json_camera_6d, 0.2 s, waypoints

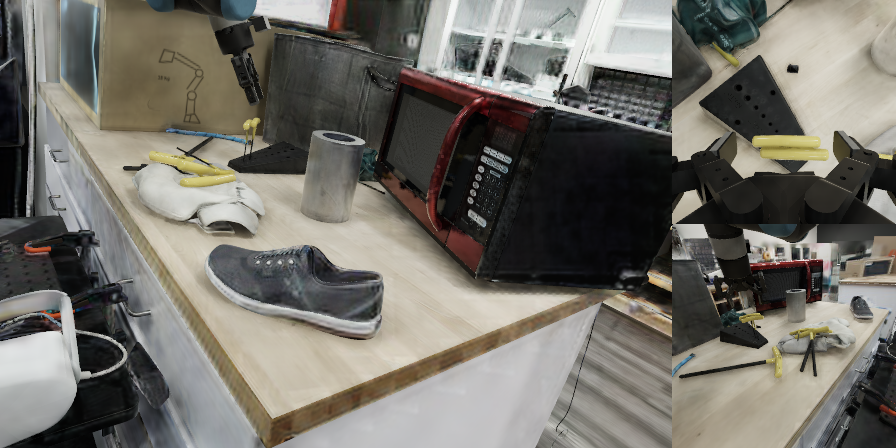R -180 -283 1036, 29 88 37, 4 38 -92, 85. Camera 317, 18 -91 -37
{"arm": {"position": [-0.180, -0.283, 1.036], "rotation": [0.957, -0.281, -0.071, 0.043, 0.378, -0.925], "gripper": 0.085}}

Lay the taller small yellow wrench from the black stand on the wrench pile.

{"arm": {"position": [-0.181, -0.280, 1.037], "rotation": [0.957, -0.281, -0.070, 0.043, 0.376, -0.925], "gripper": 0.085}}
